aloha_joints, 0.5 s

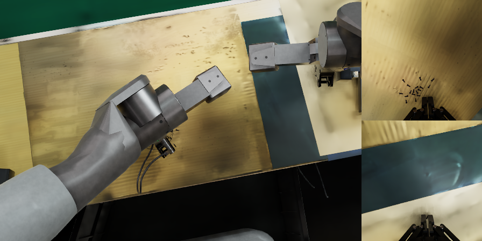R joints 82 33 -127 -58 34 28 41, 521 -319 12, 12 -12 -99, 97 -19 14, 3. L joints -73 5 108 -59 -67 64 -15, 443 13 5, 0 -1 -100, -90 -43 0, 2. Camera 298 -6 968, 17 -3 -98, -19 -98 0
[-1.267, 0.079, 1.877, -1.035, -1.174, 1.124, -0.255, 0.02, 1.439, 0.574, -2.210, -1.014, 0.593, 0.486, 0.723, 0.04]

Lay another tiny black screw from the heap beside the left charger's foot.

[-1.329, 0.117, 1.919, -1.112, -1.271, 1.122, -0.212, 0.00, 1.456, 0.584, -2.208, -1.035, 0.590, 0.498, 0.732, 0.25]
